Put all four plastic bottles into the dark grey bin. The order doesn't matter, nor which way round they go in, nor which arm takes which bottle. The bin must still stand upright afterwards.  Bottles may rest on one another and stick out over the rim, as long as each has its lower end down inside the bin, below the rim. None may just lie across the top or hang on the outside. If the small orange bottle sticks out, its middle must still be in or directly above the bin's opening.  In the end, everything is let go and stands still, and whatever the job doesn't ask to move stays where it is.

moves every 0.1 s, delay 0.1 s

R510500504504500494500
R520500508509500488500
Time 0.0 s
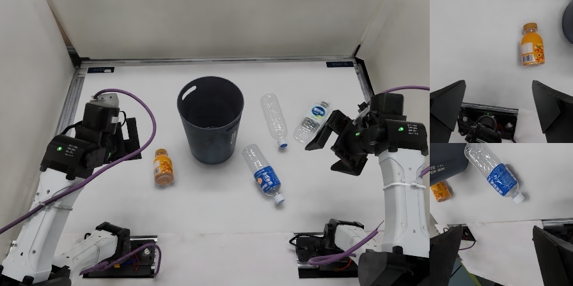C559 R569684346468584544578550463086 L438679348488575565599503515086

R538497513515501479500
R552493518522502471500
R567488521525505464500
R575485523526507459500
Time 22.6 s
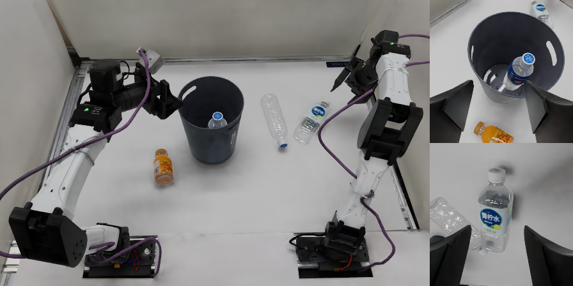C559 R606712420485592536576534445064 L470666381566536566573488433069

R483508515496502511500 L419533488486455511516
R485504510497501509500 L419531487487455511510
R487501501497500507500 L423528487489457511507
R488498498497500505500 L426527486491459510500
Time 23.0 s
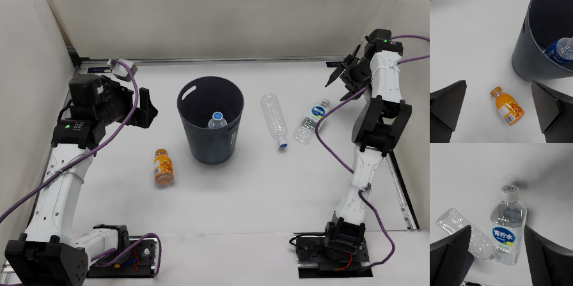C559 R604715426480591536573538443064 L448672378532549581594492468085

R489498496497499504500 L437525487492465509500
R489497496497499504500 L445521488494469508500
R490498496498499503500 L459515491496476506500
R489499495497498504500 L469513493497481504500
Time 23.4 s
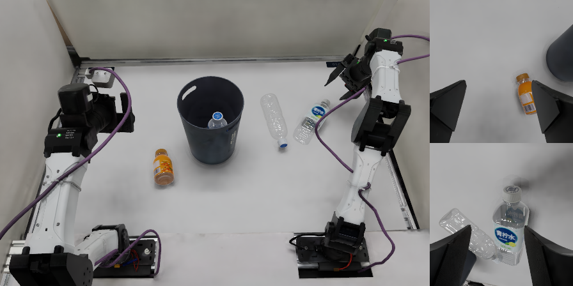C559 R604715426480591536572538442064 L432677374506556583600498494085

R491500495497498503500 L479509495498487502500
R493500496498499502500 L486506497500491501500
R497500498 L491505498500493501500
L493504498501494501500
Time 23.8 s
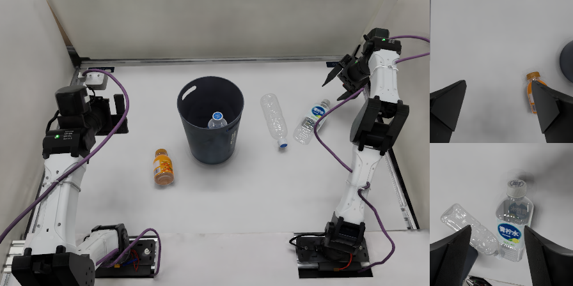C559 R601715425477591533572539442064 L429678373499558582600500501085

L494504498501494501500
L494504499501495500500
L495503499501495500500
L497500501502497500500
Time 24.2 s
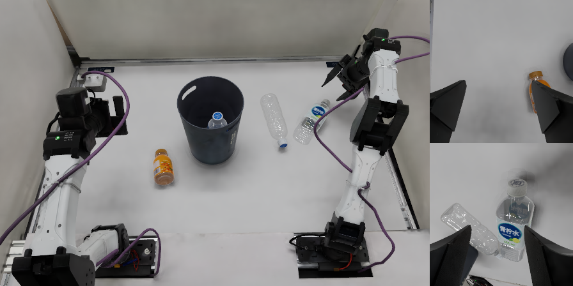C559 R601715425477592533572539442064 L428680372496559581600500504085

L499498503
R501497501 L499496503
R502496501 L500496503
R502496502 L500497502
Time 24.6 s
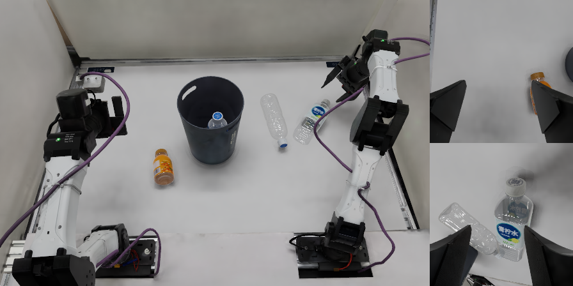C559 R601716424476592531572538442064 L427680373494558581600500507085

R502494503 L501499501
R502494503
R502494502
R501494502
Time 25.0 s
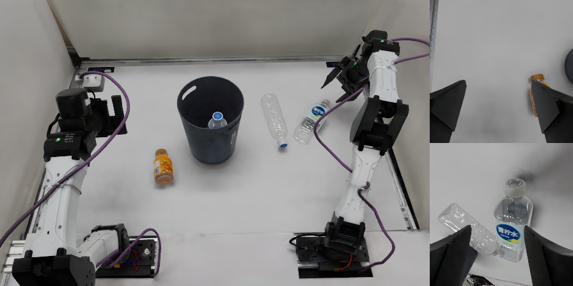C559 R601716424476592532572539442064 L427679373494557582600500507085

R501495501
R501495501
R501495500
R501496500
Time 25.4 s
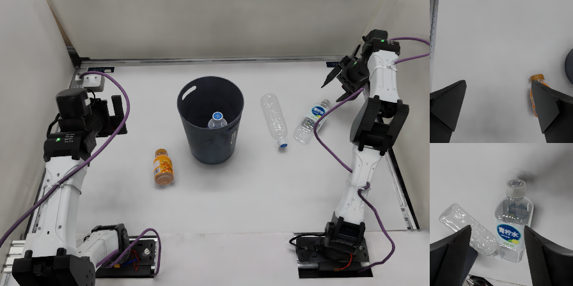C559 R601715425477592533572539442064 L427679373494557582600500507085

hold
hold
hold
hold
